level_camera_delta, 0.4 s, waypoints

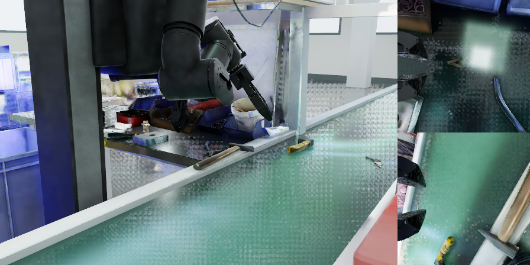R 203 214 1084, 59 81 -5, 13 -3 99, 38. L -69 329 1407, 1 100 0, -48 0 -88, 23. Camera 364, 0 24 97, 100 0 0

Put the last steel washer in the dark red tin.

R500500500500500500501 L504500494501504501501
